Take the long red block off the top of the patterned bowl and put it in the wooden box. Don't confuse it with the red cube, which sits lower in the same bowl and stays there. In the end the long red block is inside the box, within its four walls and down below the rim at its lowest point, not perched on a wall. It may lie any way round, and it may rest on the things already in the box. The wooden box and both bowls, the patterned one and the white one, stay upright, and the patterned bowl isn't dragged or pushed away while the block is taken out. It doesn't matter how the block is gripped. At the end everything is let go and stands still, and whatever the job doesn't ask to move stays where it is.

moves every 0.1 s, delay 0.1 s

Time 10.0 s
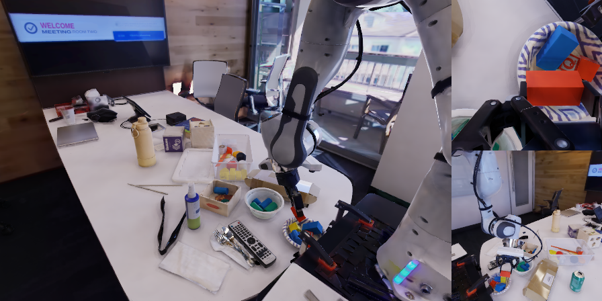C528 R561644407533593482505479402060e568479378

R471463509498480508490
R471475511498480508490
R468481516497479508490
R472486516498482507490
R469489519498481507490
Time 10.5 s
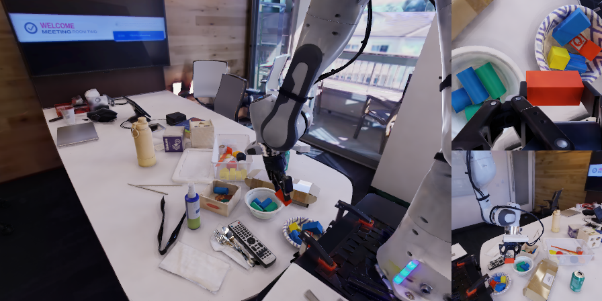C528 R550633411529595489528480406060e572472371

R466491522498479507490
R471494518498482506490
R468498520498480506490
R465502522497478507490
R471503519497482506490
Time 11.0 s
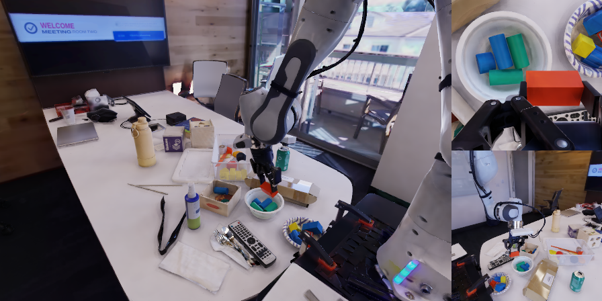C528 R537629419524597495551483416060e571473372

R467505521497481507490
R464506523498479507490
R469506520498482507490
R465508521498481507490
R462510523498479508490
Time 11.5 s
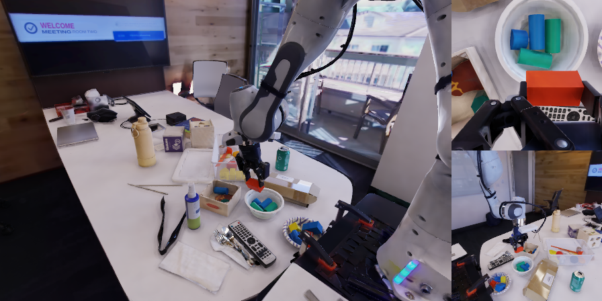C528 R525630426519598498569485429060e569477376

R466509521498482508490
R463511523498481508490
R460513525498480509490
R462512523499481508490
R460514524499482508490
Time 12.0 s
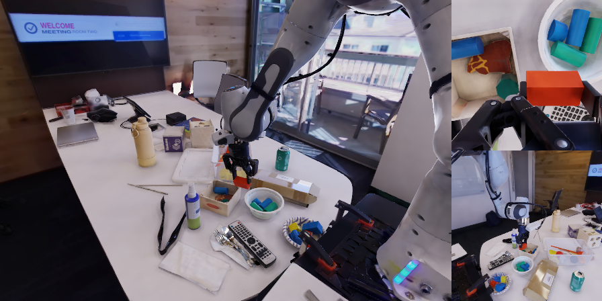C528 R514632433513599499583489446060e567483382

R461515522499483508490
R463515521498484508490
R467514519498486507490
R477510515499489506490
R480509513499491505490
